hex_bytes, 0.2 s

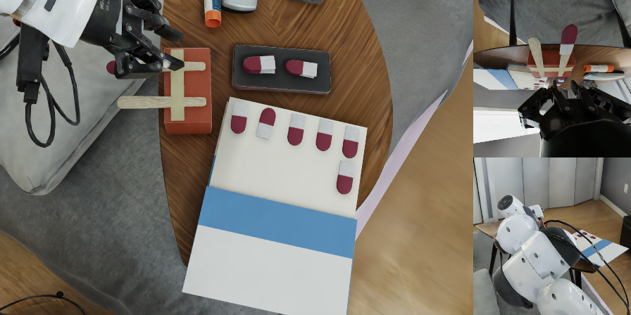R -73 550 308, 65 76 4, -5 -1 100, 40. Camera 629, 3 96 27, 100 -3 0

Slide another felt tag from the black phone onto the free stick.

6FE8228F081880980C8C0
